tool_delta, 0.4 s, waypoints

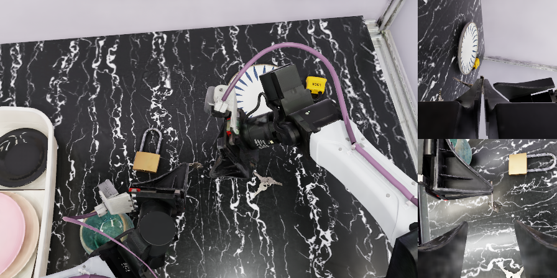R 4 678 270, -87 50 -5, 8 23 97, 61. L -65 711 259, 6 24 97, 3 -97 24, 4. Camera 847, -1 91 42, 100 1 0

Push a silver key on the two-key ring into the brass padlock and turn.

R500500499499500500499 L498506500499499499496
